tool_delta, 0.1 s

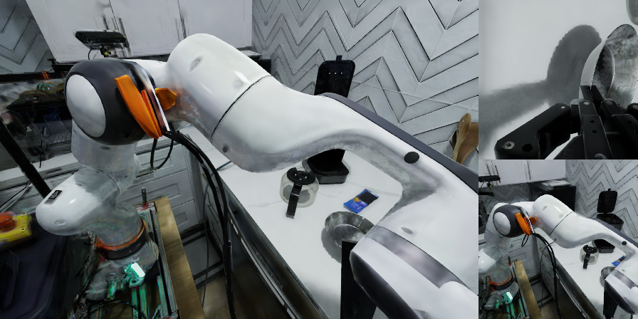R 280 459 253, 12 70 71, 12 -72 69, 5. Camera 519, -1 57 82, 100 2 0

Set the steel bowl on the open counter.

R501479494500500499495
